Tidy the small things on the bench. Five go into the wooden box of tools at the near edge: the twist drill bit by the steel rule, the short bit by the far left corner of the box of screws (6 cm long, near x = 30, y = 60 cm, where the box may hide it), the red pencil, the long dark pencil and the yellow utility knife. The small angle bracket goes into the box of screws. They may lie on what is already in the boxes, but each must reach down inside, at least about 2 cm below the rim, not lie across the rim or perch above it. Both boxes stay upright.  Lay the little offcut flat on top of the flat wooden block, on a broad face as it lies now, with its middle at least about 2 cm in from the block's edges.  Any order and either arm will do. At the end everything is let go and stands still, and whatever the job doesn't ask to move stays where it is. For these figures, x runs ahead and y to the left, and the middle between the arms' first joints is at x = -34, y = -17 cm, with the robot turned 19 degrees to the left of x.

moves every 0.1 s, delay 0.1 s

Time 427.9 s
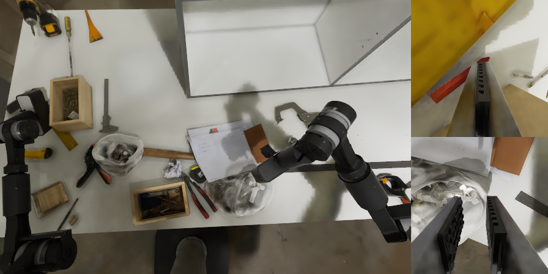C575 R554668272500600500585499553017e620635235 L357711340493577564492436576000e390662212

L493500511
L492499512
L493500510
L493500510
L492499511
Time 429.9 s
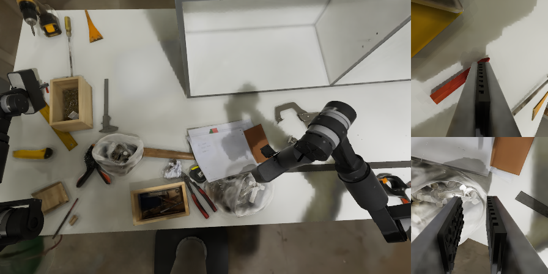C575 R554668272500600500585499553017e620635235 L346711359493577564493436576000e376642231

L496500504
L497500503
L498500503
L498500503
L497500503
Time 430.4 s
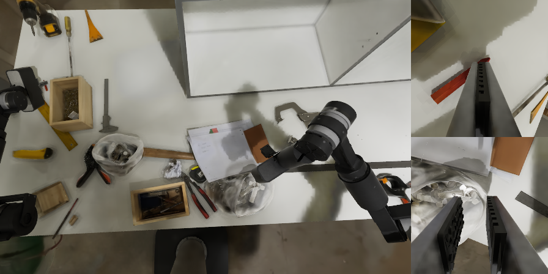C575 R554668272500600500585499553017e620635235 L344711362493577564492436576000e375638234

L498500502
L498500501
L498501501
L499501502
L499500502
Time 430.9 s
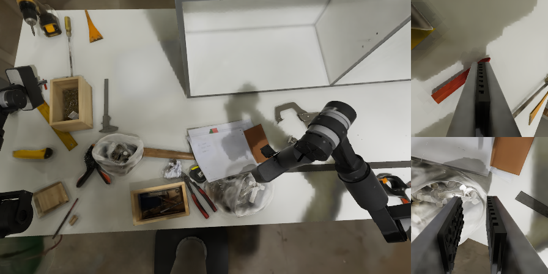C575 R554668272500600500585499553017e620635235 L343711363493577564492436576000e374635236

L498500501
L498500502
L498500502
L498500501
L498500501
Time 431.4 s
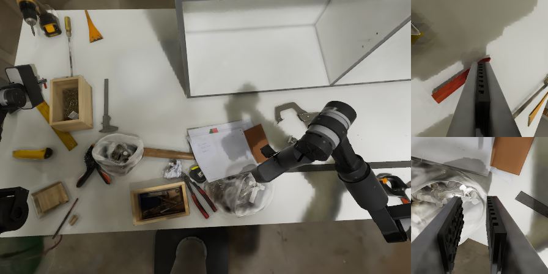C575 R554668272500600500585499553017e620635235 L343711364493577564492436576000e373631238

L499500502
L499501502
L498500501
hold
hold
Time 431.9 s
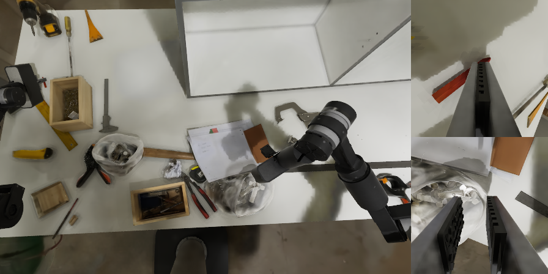C575 R554668272500600500585499553017e620635235 L342711365493577564492436576000e372628240

hold
L500501500
L500500500
hold
hold
hold
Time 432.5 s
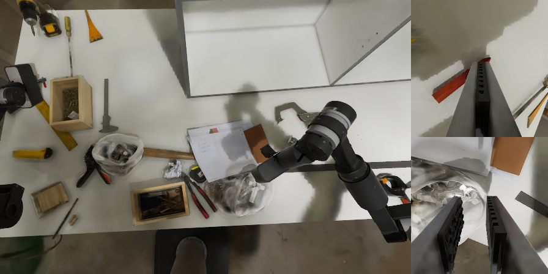C575 R554668272500600500585499553017e620635235 L342711365493577564492436576000e372629240

hold
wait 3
L500490500499506505500
L500480500499511511500
L500468501499516516500
L501462500498521519500
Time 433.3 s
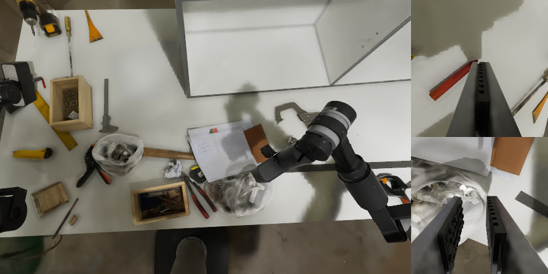C575 R554668272500600500585499553017e620635235 L341706364491578562510438578000e372632237

L500457502498522520500
L499458501498522521500
L498464501499518518514
L498472501499514514505
L492489498498512512511
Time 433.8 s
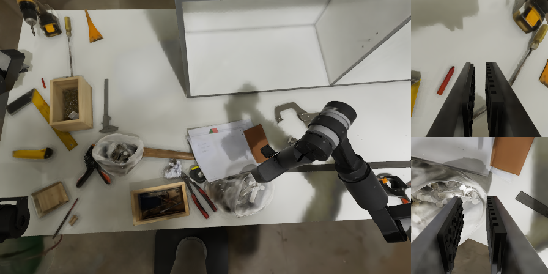C575 R554668272500600500585499553017e620635235 L342685364488577562562456566005e369637234

L486501497498512512515
L489521497497516515536
L493535498496519519532
L494539497496519520540
L496539497496519519525
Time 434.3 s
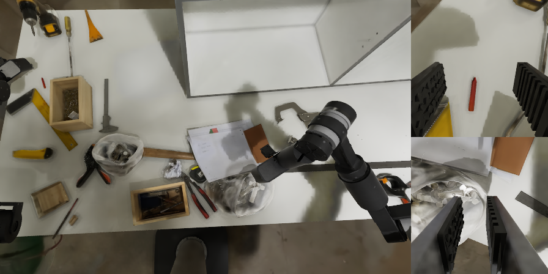C575 R554668272500600500585499553017e620635235 L338696364484576563589483542067e364637233

L497530497496514514509
L498519498497509509500
L500508500499505504500
hold
hold
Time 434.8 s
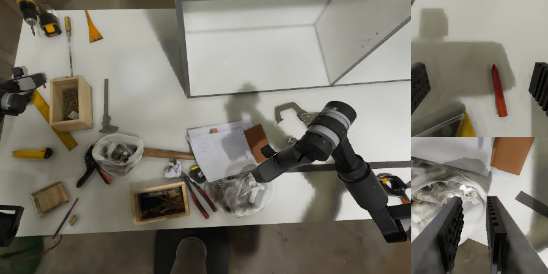C575 R554668272500600500585499553017e620635235 L337706362483577562596499528077e363637233

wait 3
L500501501
L499502501500501500500
L500502500
L500502500500501500500
L499503501
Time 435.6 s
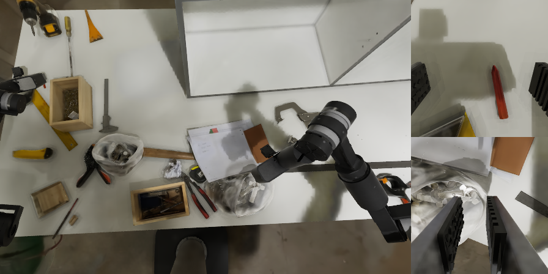C575 R554668272500600500585499553017e620635235 L337707363484577562596499527077e363636233

L499502501500501500500
L500501500
L500502500
L500503500
L500503500
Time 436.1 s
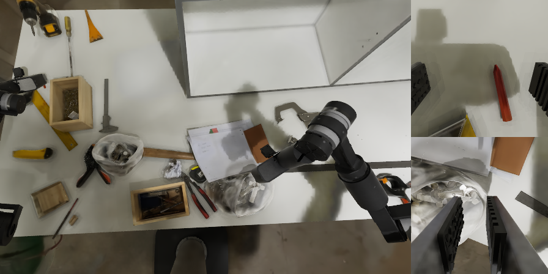C575 R554668272500600500585499553017e620635235 L337708363484576562597499526077e363636234

hold
L500501500
L501502500
L501502500
L500502500
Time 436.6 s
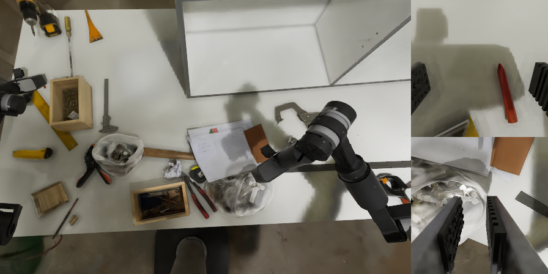C575 R554668272500600500585499553017e620635235 L336709363484576562597499526077e363635234

L500502501
hold
L500501500
L500502500
L500503500
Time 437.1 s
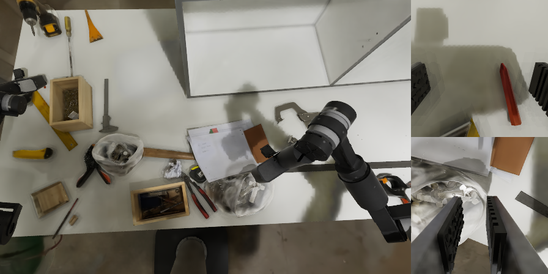C575 R554668272500600500585499553017e620635235 L336710363484576562597500526077e363635234

L501502500
L501502500
L500502500
L500502500
L501502500
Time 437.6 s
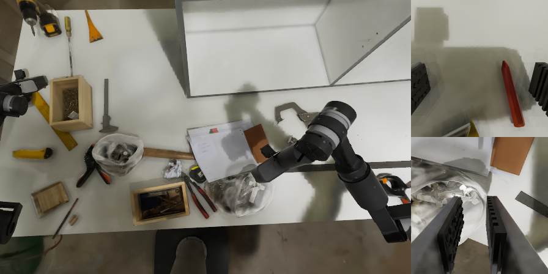C575 R554668272500600500585499553017e620635235 L336711363484576562597500526077e364634235

L500502500
L500502500
L501502500
L501502500
L500500500
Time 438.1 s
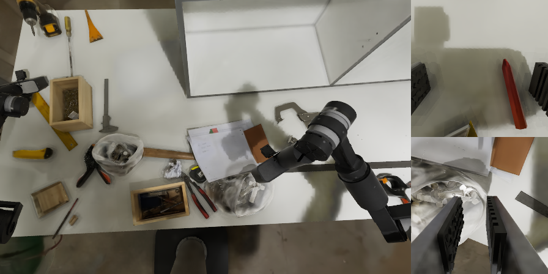C575 R554668272500600500585499553017e620635235 L336712363484576563597500526077e364634235

L500500500
hold
L501499500
hold
L500500499500500500460
L500500499500500500460
L500500500500500500460
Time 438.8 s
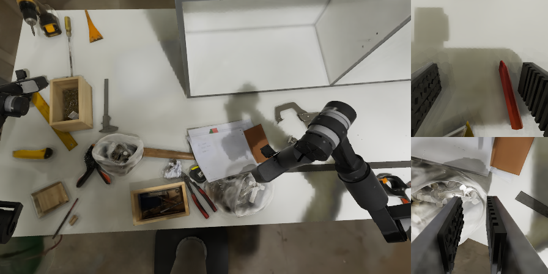C575 R554668272500600500585499553017e620635235 L336712363484576563597499525050e364634235

L500500500500500500460
L500500500500500500472
L500500500500500500493
L500499500500500500494
L500500500500500500494
